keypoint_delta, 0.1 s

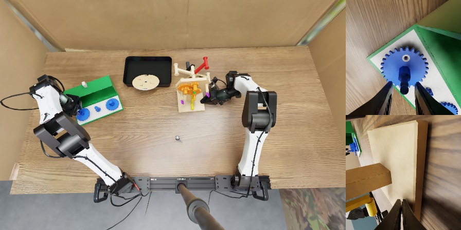R 148 870 377, -83 55 -11, 55 83 1, 0. L -479 821 305, 0 100 0, 20 0 98, 27. Camera 893, -1 94 33, 100 1 0

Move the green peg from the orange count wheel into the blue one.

R507517499513519495516517495 L500504501501499504498499496
